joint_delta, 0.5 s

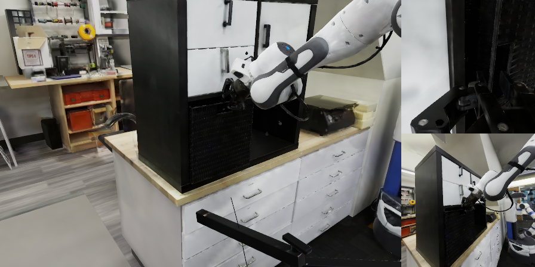R joints 4 17 -2 -115 -1 183 -87, 772 32 354, 76 2 -65, -65 1 -76, 26. Camera -36 778 643, 74 -58 -35, -61 -79 0

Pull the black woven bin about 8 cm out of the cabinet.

R491501508503499500500474
